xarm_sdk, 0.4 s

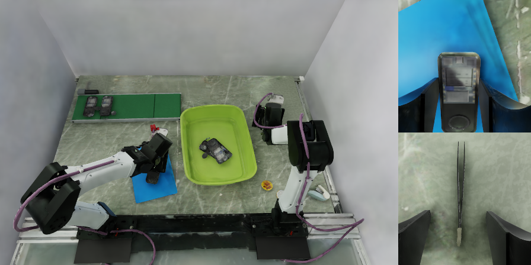R 460 -326 20, 83 -19 -52, -21 -98 3, 65. L 233 149 48, 57 -3 -82, -15 -99 -6, 46. Camera -184 8 942, 53 -3 -85, -2 -100 2
right.set_servo_cartesian([460.1, -326.5, 19.7, 177.2, -58.7, -9.8])
right.set_gripper_position(634)
left.set_servo_cartesian([233.1, 148.5, 48.2, -175.6, -34.6, -11.2])
left.set_gripper_position(448)

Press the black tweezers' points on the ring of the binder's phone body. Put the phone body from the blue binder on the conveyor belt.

right.set_servo_cartesian([426.9, -293.0, 152.8, 166.9, -36.2, 7.0])
right.set_gripper_position(654)
left.set_servo_cartesian([344.4, 185.7, 120.5, -180.7, -38.4, -7.8])
left.set_gripper_position(287)
